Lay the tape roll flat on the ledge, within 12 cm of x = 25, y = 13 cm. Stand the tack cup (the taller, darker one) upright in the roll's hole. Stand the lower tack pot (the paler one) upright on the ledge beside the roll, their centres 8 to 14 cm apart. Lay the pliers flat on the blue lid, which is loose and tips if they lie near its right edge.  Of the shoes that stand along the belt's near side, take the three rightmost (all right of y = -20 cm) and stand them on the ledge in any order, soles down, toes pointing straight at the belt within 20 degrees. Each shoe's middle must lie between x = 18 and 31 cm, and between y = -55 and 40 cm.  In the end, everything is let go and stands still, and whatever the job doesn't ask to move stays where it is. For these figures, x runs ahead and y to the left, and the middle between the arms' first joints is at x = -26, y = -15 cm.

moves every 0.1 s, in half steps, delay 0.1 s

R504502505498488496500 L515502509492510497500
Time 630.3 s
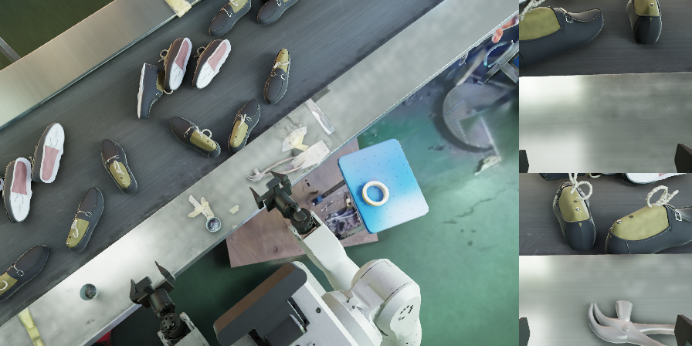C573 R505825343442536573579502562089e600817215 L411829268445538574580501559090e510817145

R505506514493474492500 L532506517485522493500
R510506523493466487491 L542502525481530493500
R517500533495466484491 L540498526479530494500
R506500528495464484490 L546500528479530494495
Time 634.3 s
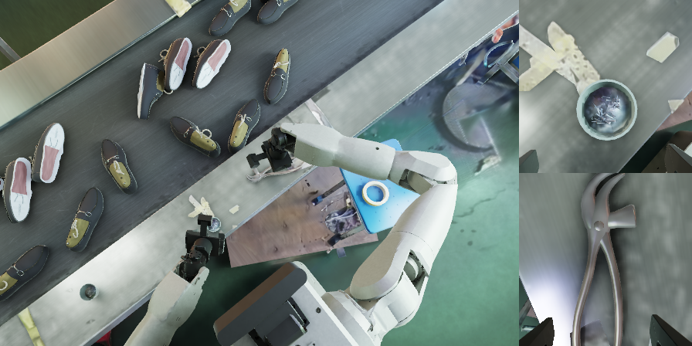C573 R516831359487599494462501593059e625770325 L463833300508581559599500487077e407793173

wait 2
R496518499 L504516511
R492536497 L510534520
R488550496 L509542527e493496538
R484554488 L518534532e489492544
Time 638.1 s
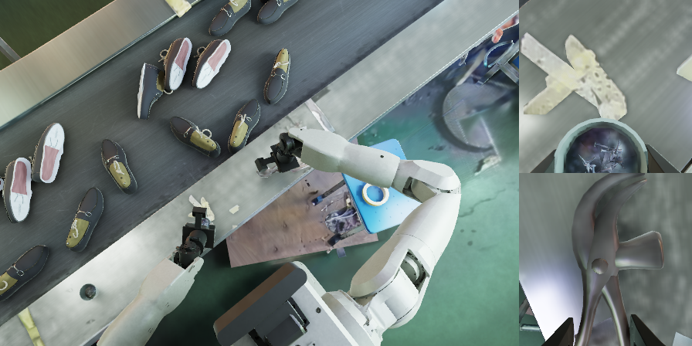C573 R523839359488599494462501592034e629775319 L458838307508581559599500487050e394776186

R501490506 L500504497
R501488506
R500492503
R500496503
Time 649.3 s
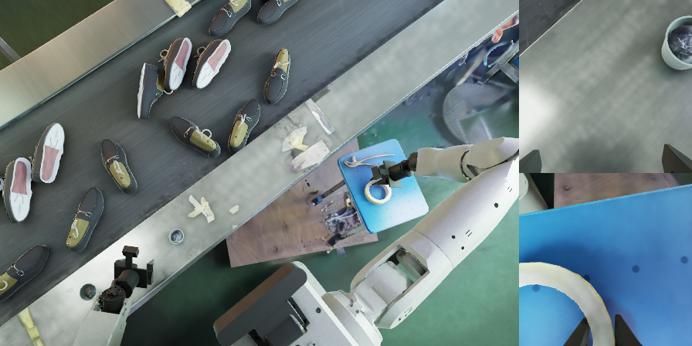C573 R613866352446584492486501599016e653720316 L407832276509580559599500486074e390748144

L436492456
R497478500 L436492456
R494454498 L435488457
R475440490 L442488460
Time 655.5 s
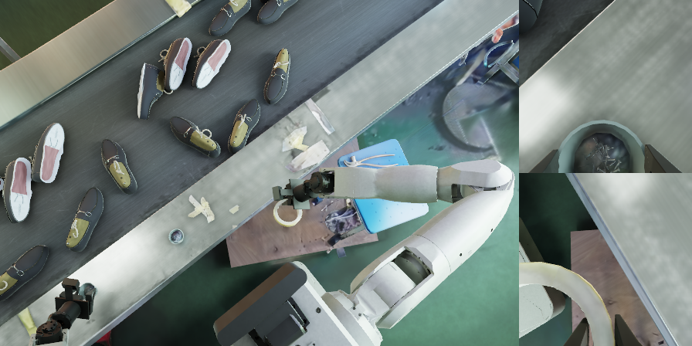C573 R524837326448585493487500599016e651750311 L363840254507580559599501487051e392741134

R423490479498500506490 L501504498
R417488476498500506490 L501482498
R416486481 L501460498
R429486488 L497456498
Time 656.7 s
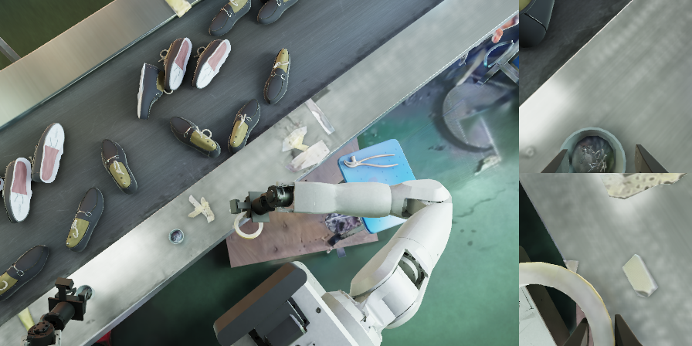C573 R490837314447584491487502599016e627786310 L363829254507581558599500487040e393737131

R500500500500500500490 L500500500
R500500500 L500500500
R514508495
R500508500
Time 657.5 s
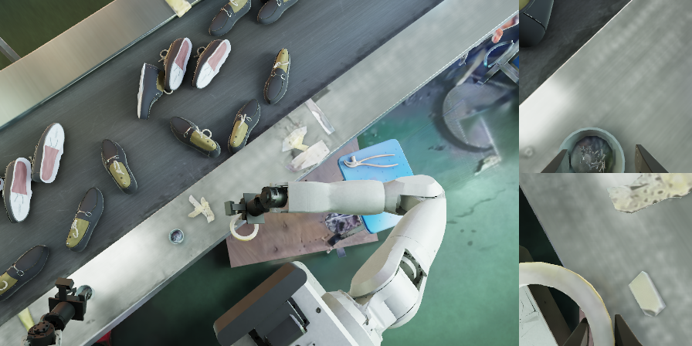C573 R486837314448585491486502599016e623787313 L363829254508581558599500487040e393737131

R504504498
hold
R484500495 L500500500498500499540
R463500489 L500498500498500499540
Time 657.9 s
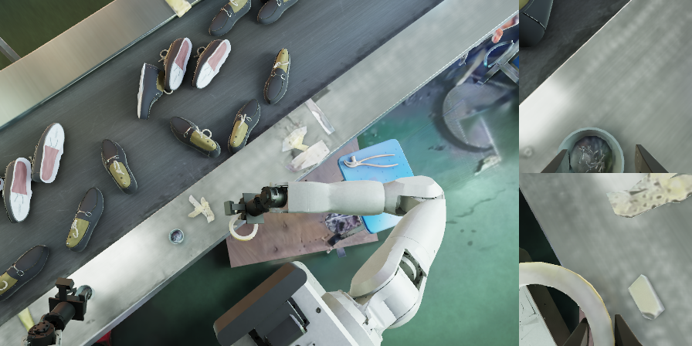C573 R486837314448585491487502599016e622787313 L363829254508581558599500487047e393737131

R444496484e446486554 L497498500500500500528
R434480497e438480561 L499498502500500500509
R428476505505502504490e431480560 L491516498
R423478501506502502490e424486555 L485530496
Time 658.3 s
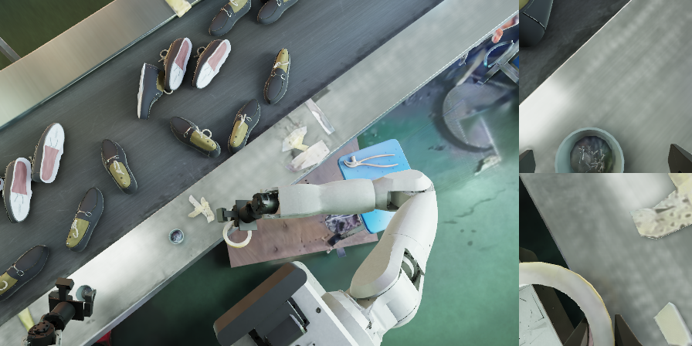C573 R480839309449585490486504599016e615787318 L363829254508581558599500487082e393737131

R416482494e415494551 L482542494
R411482484e410498544 L491546495
R409480488e409500539 L497540500
R410478489504498505490 L499534502
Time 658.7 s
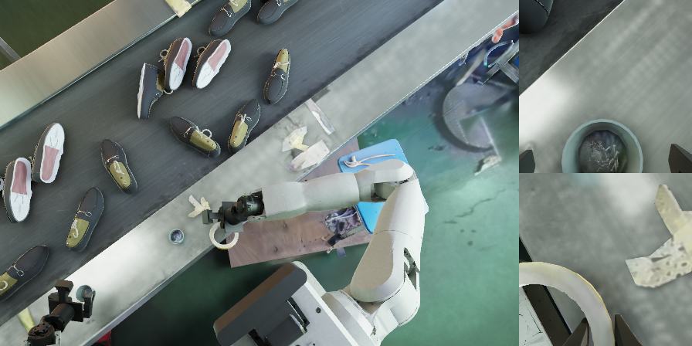C573 R468839307449586492488502599016e603786326 L360836253508581558599499487082e392739133

R417480489501498506490 L502528501
R425486485 L500526500
R428492482e424496520 L500522500
R425488483e421494517 L500520500
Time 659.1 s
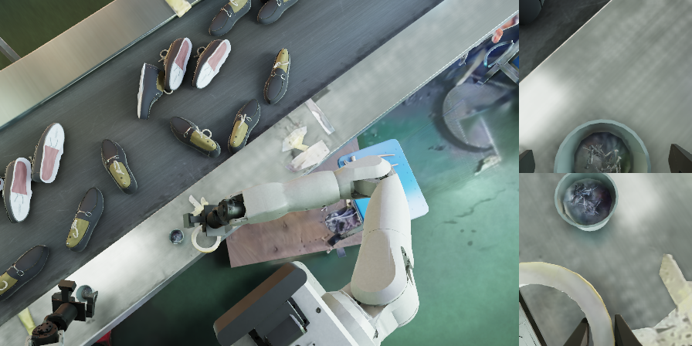C573 R453837303448585491487502599016e588787329 L360841253509581558599499487082e392741135

R421482487 L502510501502502501460
R420480489504500505490 L502504501502500501460
R426488481e424492510 L500502500502500501473
R429490478e422484513 L500502497499500502491
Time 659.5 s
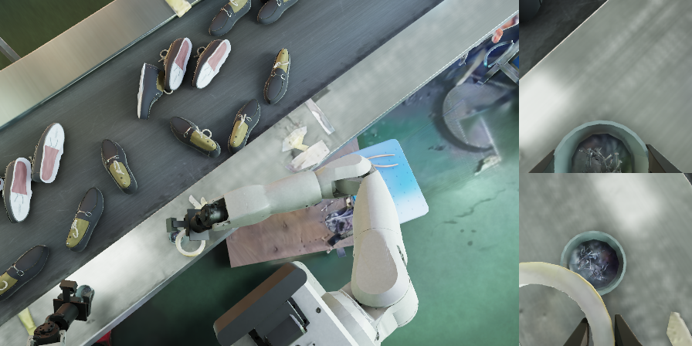C573 R440836300447585492487501599016e574788331 L360842253508581559599499487051e392742135

R427486484 L500502497499500502491
R420478489 L501502498500500500491
R422482483e421482504
R427490477e421474507 L501504498
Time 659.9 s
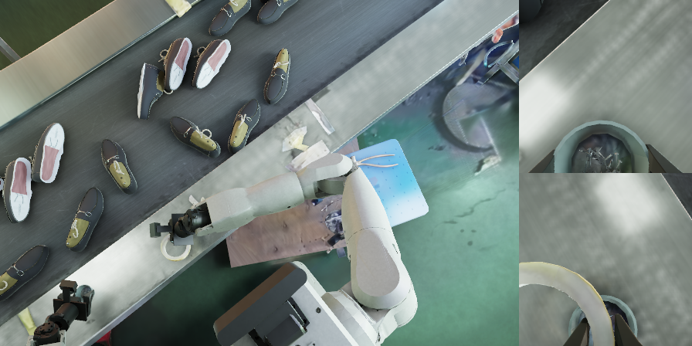C573 R428836296447585492487501599016e561786331 L360842253508581559599500487051e392742135

R425484485
R419478490504502505490
R428496485e428474498 L500478497
R436512478e430468502 L500452500
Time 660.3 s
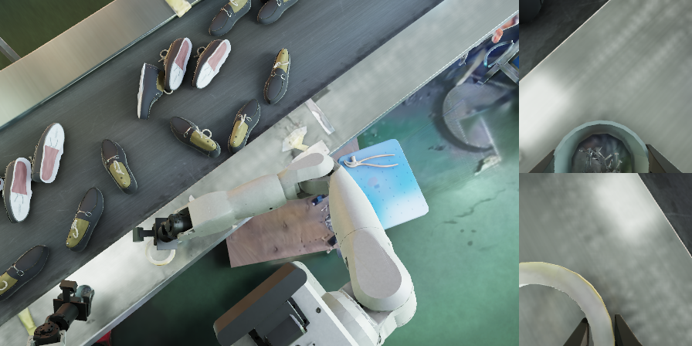C573 R415835293447584493487501599016e547783331 L360842253508580559599500487051e392742135

R459504494 L499456502
R466498504 L489448504
R480510500e478476508 L492448507
R485520496e477472510 L494450505
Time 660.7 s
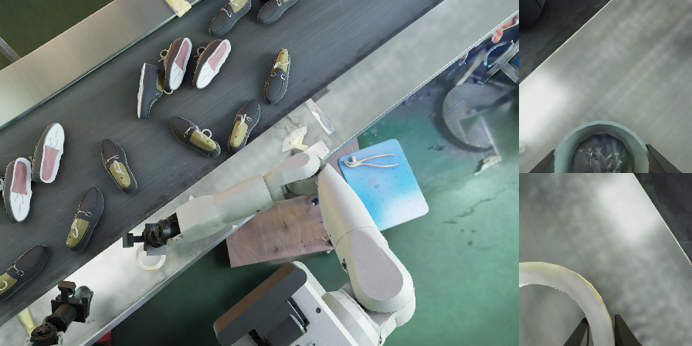C573 R408838290447584492487501599016e538780330 L361837252508581558599499487051e393740133

R490520507 L494466505
R482506507 L494482505
R489506501 L499490504
R494510498 L499492504
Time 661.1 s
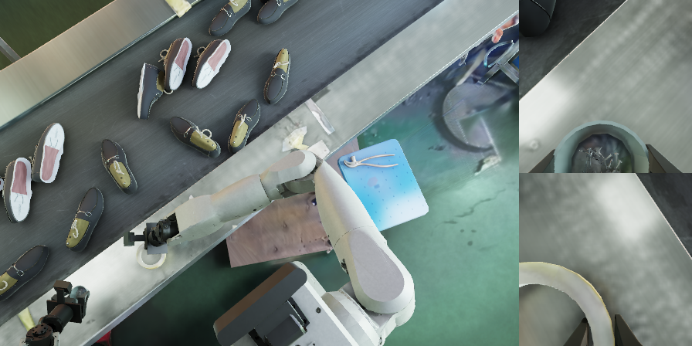C573 R407844291447585493488500599016e536777331 L360833252508581558599500487051e393738131

R497512498 L498492503
R496512495 L498494503
R496512499 L499496502
R494512501
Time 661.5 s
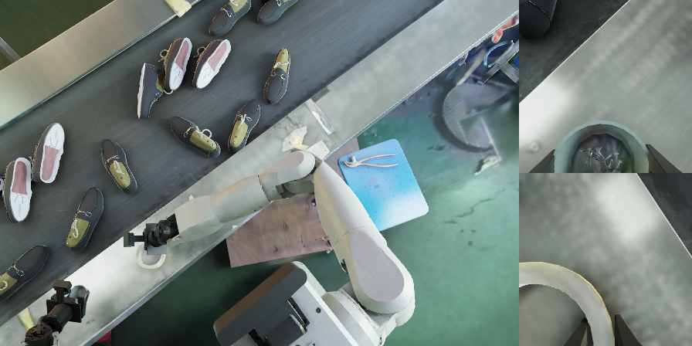C573 R407845291447584493487500599016e536778331 L360832252508581558599500487051e393738131

R496510499
R498504496
R498500496
R497498498
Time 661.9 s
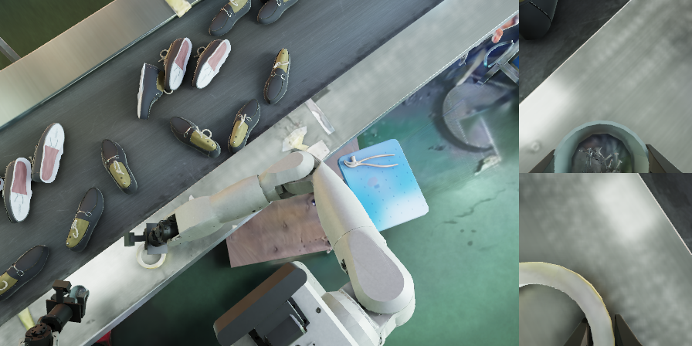C573 R406847292447584493487500599016e536778331 L360832252508581558599500487051e393738131

hold
R497498498
hold
R500500497499498502521 L518498509
R498500499499498502521 L538494517
R500500503500500500518 L556492526
L562492528
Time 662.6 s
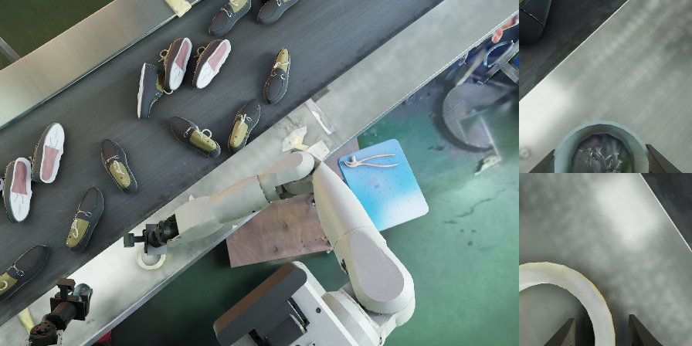C573 R406846291446584492486501599034e536778331 L365831254508581558599500487051e393738131

R508474503 L562494528
R515448507 L564496529
R525442520497504500505 L564496529
R529450550498510499505 L567494531
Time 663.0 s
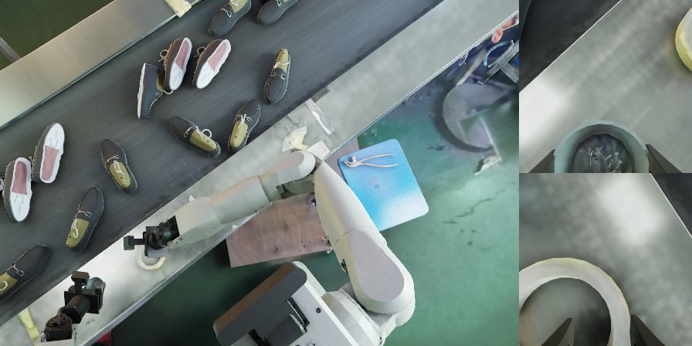C573 R408842288446584491485502599035e537777332 L375829259507581559599501488051e393738132

R535474575500514497509e540468533 L567494531
R537490577498514496507e540466533 L565494530
R531490574497514498510 L565496530
R529490570497514498507 L567496531
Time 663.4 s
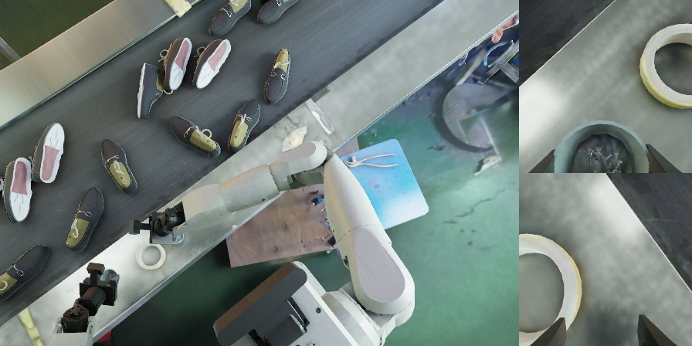C573 R414837300447585494494504600045e544773337 L387827265507581559599501488051e392739134

R530490569497514498509 L565496530
R533492568497514498506 L562496528
R532492570497514498509e536470522 L554496524
R532492570495514496506e533466523 L548498519e500524513
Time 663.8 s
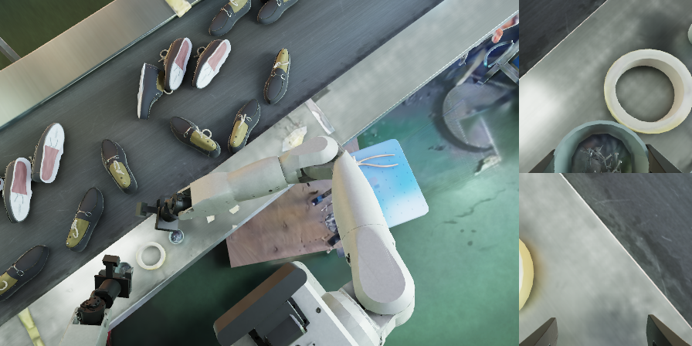C573 R419835312448585496503507600056e551770340 L398825270507581559599501488051e391742137

R529484573497514498509 L541500516e501524511
R529484573497514498506 L540506511
R531488572497514498508 L542516505
R533492571497514498505 L532508507
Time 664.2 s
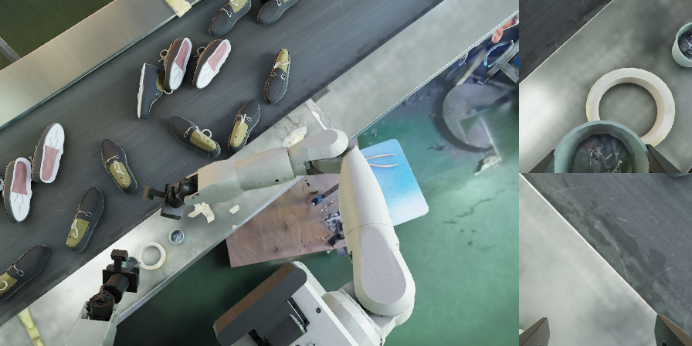C573 R424833323449586497511510599066e557766343 L404824273507580559599501488051e391745139

R533492571496514499508 L524502508
R533490571496514499506e531470516 L519502507
R533490571496514499507e528468516 L514502505
R528482575497514498505 L509502505
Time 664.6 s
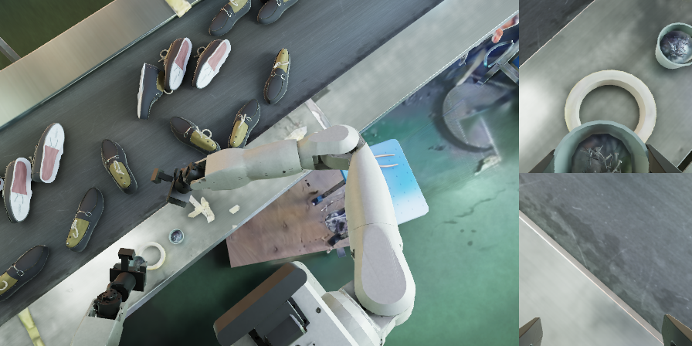C573 R430833335451587499520513597074e563763345 L408825274507581559599500487051e391746140

R528484572496516499506 L504502501
R529488570496514499505 L504502501
R533490568496514499506 L504502501
R533490571496514499500 L504502501
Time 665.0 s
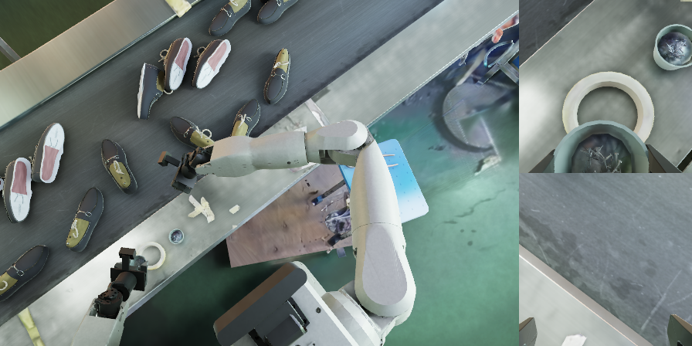C573 R435831348451587501529515594081e568760347 L408825275508581559599500487051e391747140

R533488571496514499500e524474508
R532488570496514499500e521472509
R531482572496514499500
R530486569496514499500
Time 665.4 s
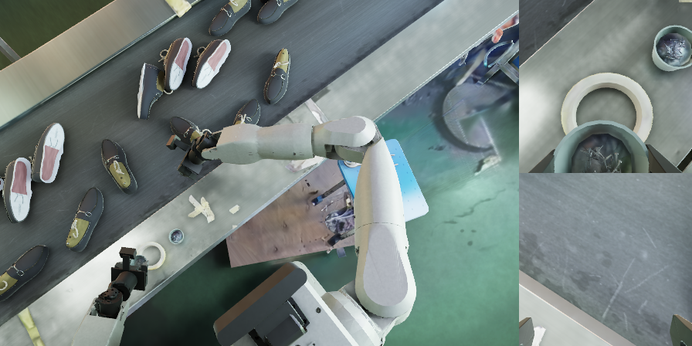C573 R441829360453588502538518591084e572756348 L409825275508581559599500487051e391747140

R532488570496514499505
R532488570496514499505
R531488567496514499500
R530488563494512501500
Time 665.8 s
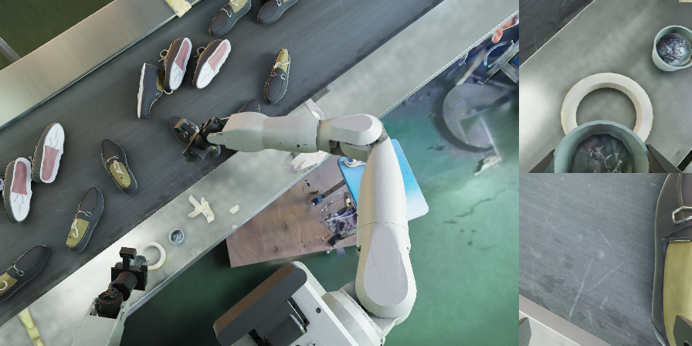C573 R447828372454589504546520586088e575754349 L409825275508581559599500487051e390747141

R519490540497508500500
R516492535497506500500e506480505
R516492535497506500500e505480506
R510488530
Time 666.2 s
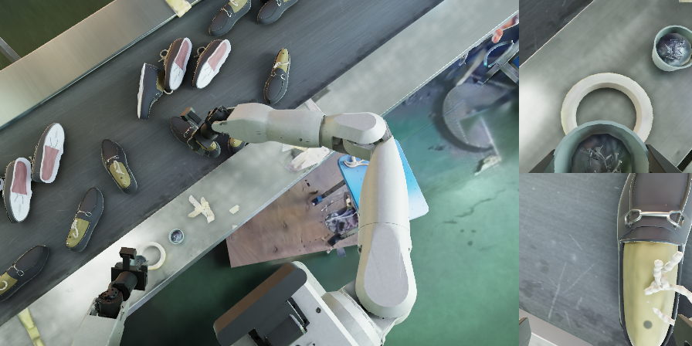C573 R451827380454589504551523583088e577753349 L409825275508581559599500487051e390747141

R511488531500506500500
R512492527499506502500
R510492523
R510494520500504500500
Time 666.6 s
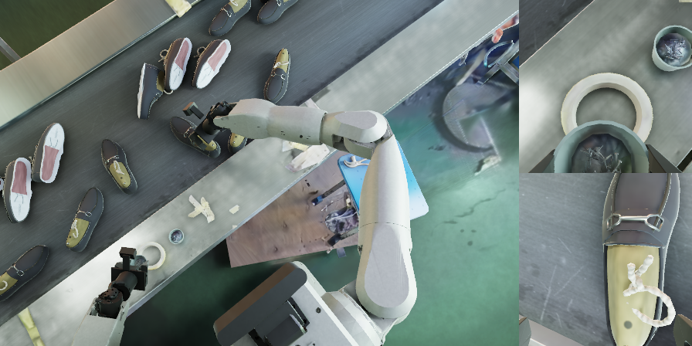C573 R452826385454589504553523581088e577751350 L409825275508581559599500487051e390747141

R508494519498504499500
R507492518
R507492518499504502500
R505492516
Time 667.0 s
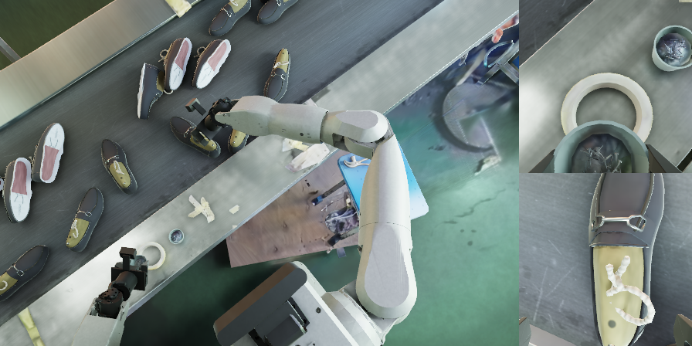C573 R454826388455589505555524580088e578751350 L409825275508581559599500487051e390747141

R506494512
R507496510
R504496505
R502496504
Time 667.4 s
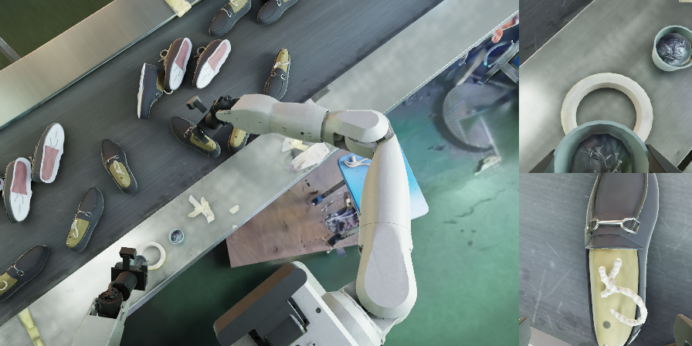C573 R454826389454589505555524580088e578751350 L409825275508581559599500487051e390747141

R502496504
R501496506
R502496504
hold
hold
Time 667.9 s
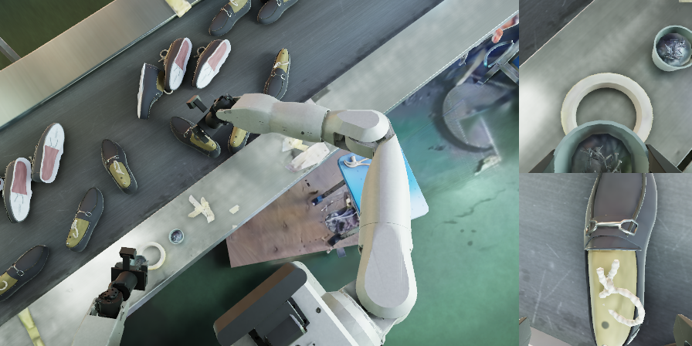C573 R454825389454589505556525579088e578750350 L409825275508581559599500487051e390747141

hold
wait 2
R492518504498504499500 L505514516
R487536510 L510526530
R482554514500506497500 L521538541
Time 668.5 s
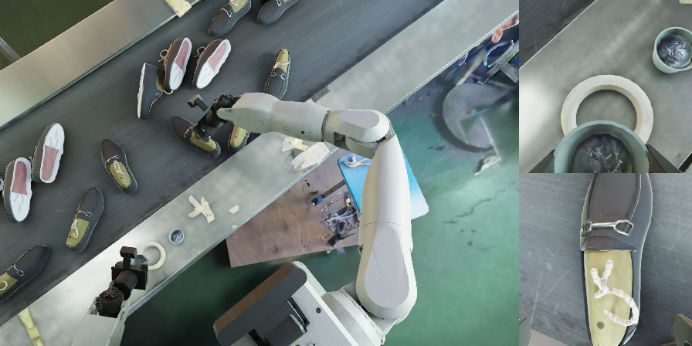C573 R455826392454589506557525578088e577751350 L409825277507580559599500487051e390748142

R475562503 L522544540
R471570492498502499500 L516546525
R471570492 L509544515
R472562496 L502540504
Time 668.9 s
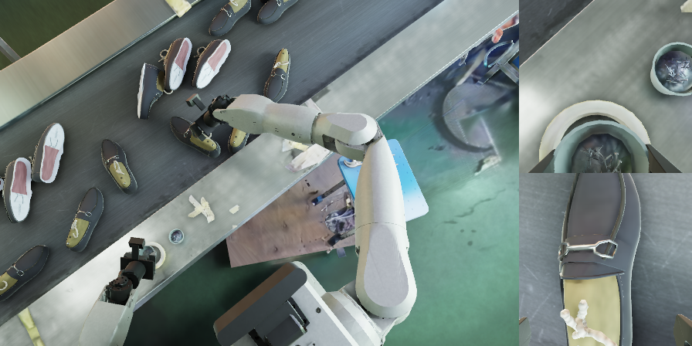C573 R451835395454589507560525576088e571755349 L413833283509580559599499486051e390755149

R474554498 L497536500
R475546496 L498528499
R476542494 L500524500
R481538493 L502522501
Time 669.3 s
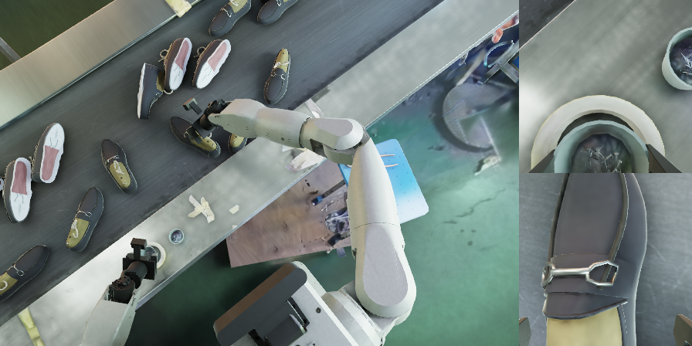C573 R447843396454589508560525576088e564759347 L412839283508581558599500487051e390757151

R485534493 L502520501
R486528495e481524488 L500512500
R489526494e484524488 L500506500
R492528491
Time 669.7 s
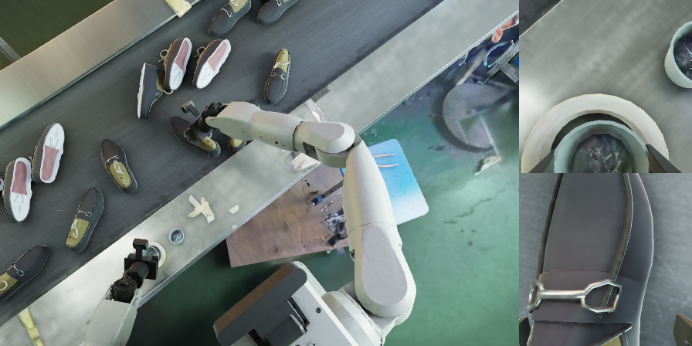C573 R444848397454589508560524576088e559762346 L412842283508581558599500487051e390759152

R492524491
R493516492498500499460
R496508492500500500460
R500506497501500498460
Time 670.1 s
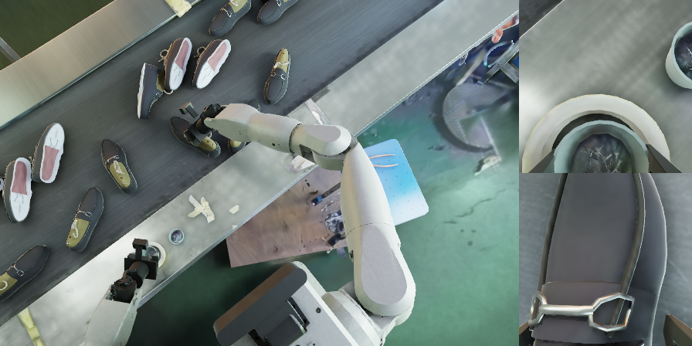C573 R442850396454588507560526576073e557764345 L412842283508581558599500487051e390759152

R503508500501500498460
R501508498501500498460
R503510500501500498460
R504510501
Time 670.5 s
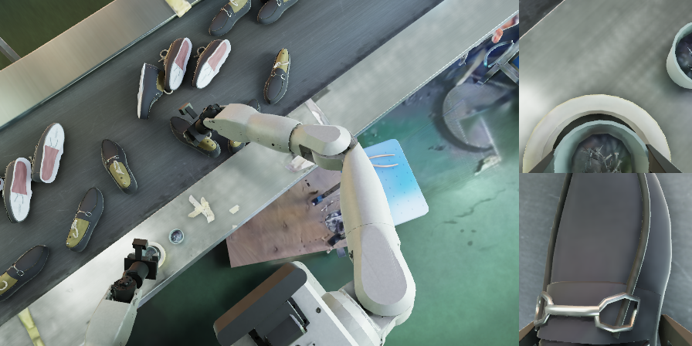C573 R442850395454588506560526576070e557764345 L412842283508581559599500487051e390759152

R504510501
R504490501
R504472501
R502446501
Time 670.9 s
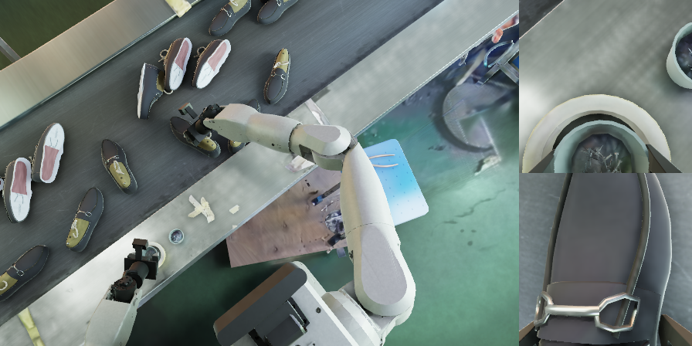C573 R442850395454589507560525576070e558763345 L412842283508581559599500487051e390759152

R500426497
R496424502
R482412514501500508490
R473406515501500511490
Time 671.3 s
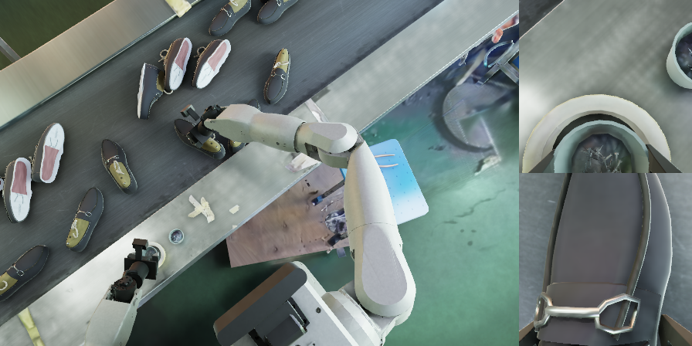C573 R446847393460591507561521577070e561761346 L412842283508581559599500487051e390759152

R473410509500500510490
R477422507498500509490
R480434507499500507490
R480446507499500507490e499466512
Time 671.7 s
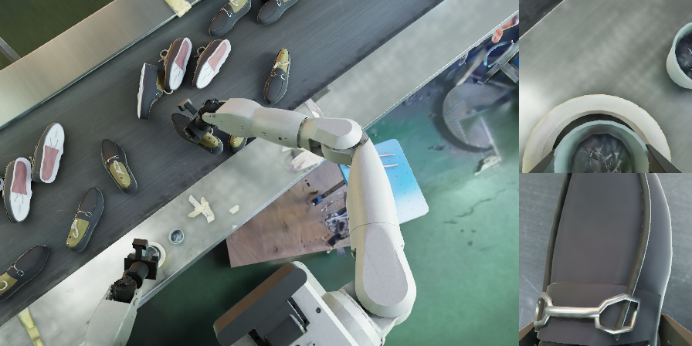C573 R445838394459591507560521577070e563758348 L412842283508581559599500487051e390759152

R478448506500500510490e499466512
R475442509500500510490
R473436509500500510490
R475438509501500508490
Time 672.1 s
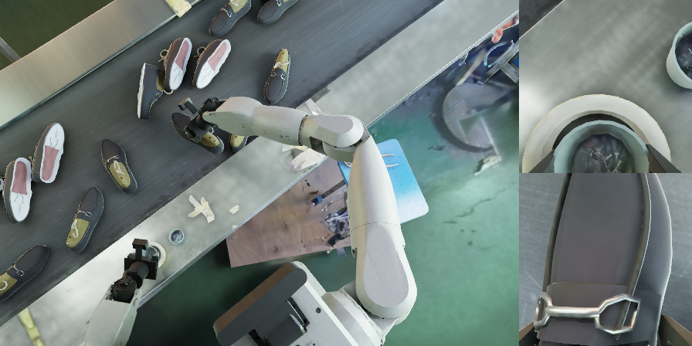C573 R446836394459591507561521577070e563755349 L412842283508581559599500487051e390759152

R478440506501500508490
R478446506498500509490
R478452506498500509490
R477456507500502510490
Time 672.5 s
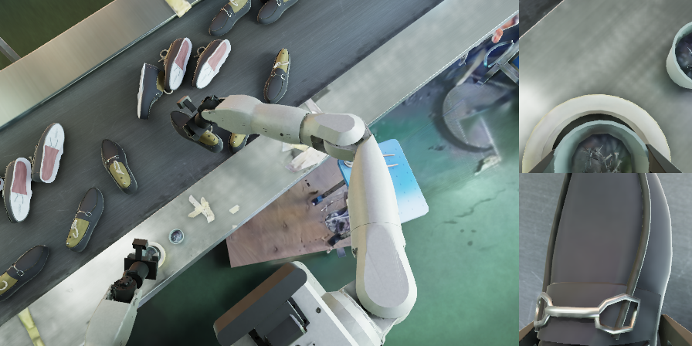C573 R446833394459591507560521577070e564754349 L412842283508581559599500487051e390759152

R478458506500502510490
R478458506500500510490
R478462506499500507490
R482466507501500506490
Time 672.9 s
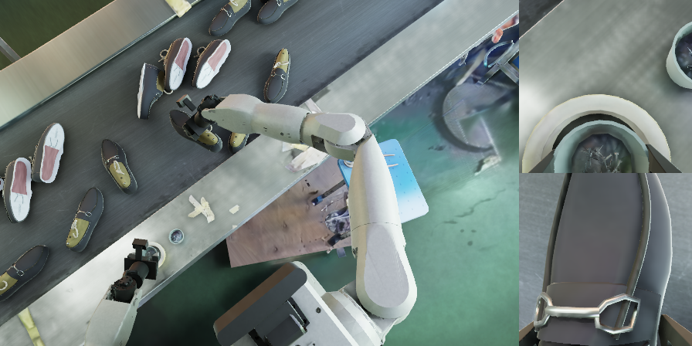C573 R445831394458590507560522577070e564753349 L412842283508581559599500487051e390759152

R489478504
R494490501
R498502496
R500504497
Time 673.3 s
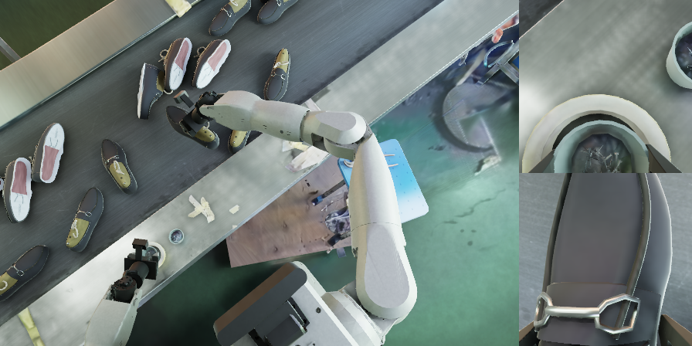C573 R443827395456589507560523577070e564752350 L412842283508581559599500487051e390759152

R501504498
R509506479500502500490 L500498500500500500518
R518506461499504502490 L501498498500500500518
R527508442497504500490 L500500500500500500514
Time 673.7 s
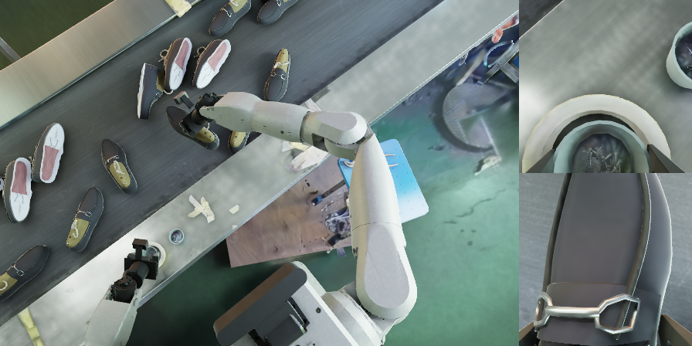C573 R443827393456589508561523576070e565752350 L412842283508581559599500487060e390759152

R534512443498504499490
R536510447500506500490 L499478492
R533506444499506502490 L499454484
R528504451500506500490 L494438468499500502507
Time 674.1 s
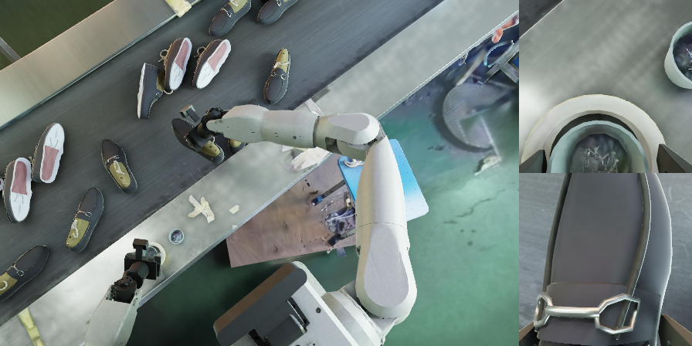C573 R449829381456589509563524574070e574754349 L413841283508581559599500487067e390758150

R523504457 L483434457499498502507
R518504463502504501490 L481440453499498502505
R521502463 L484446445499500502512
R522504462500504500490 L487450442499500502511
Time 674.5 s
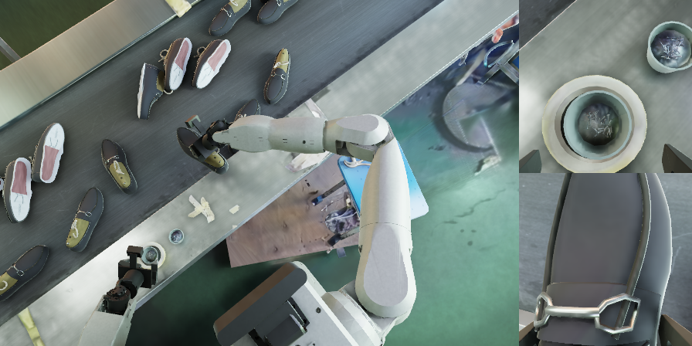C573 R453830373456589510565524572070e580755349 L412829275508580559599500486076e391749142

R522504462e529522489 L485450441499498502506
R524506456500504500490e531526486 L483454447499498502506
R528510444500506500490 L487458452500498500506
R536518434 L491474473
